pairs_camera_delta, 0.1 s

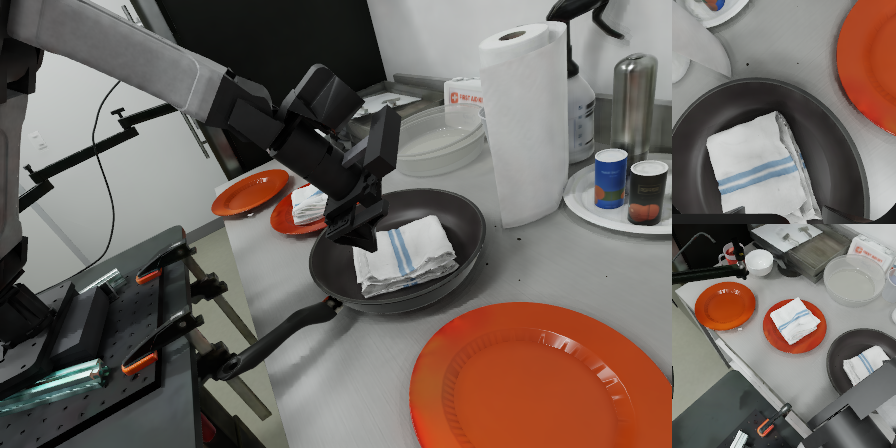R 54 6 563, 75 49 43, -17 78 -60, 68. Camera 445, -33 -79 -51

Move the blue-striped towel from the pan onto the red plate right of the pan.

position x=+0 y=-10 z=+55 rotation rx=-17.6 ry=-12.4 rz=-2.6 grip=+5
